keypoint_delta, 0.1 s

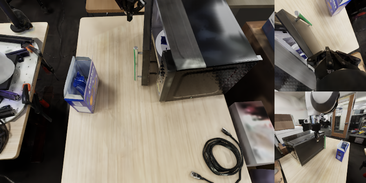R -29 472 559, -1 100 -3, -86 1 51, 0. Camera 705, 0 89 45, 100 0 0

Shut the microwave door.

R524503481502500502494500506
